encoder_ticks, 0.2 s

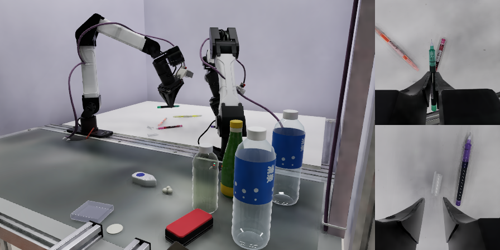R joints 31 126 104 -71 23 104, 374 -118 46, 13 -36 -92, -95 -31 -1, 32. L joints -52 90 66 -41 -16 -26, 242 56 108, 47 -16 -87, -37 -93 -3, 9. Camera -770 -561 325, 85 45 -26, 47 -88 0
2400,3487,3227,1237,2305,3233,32,1458,3071,2803,1580,1867,1756,9

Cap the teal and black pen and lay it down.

2408,3490,3227,1225,2326,3237,32,1464,3039,2803,1578,1871,1767,0
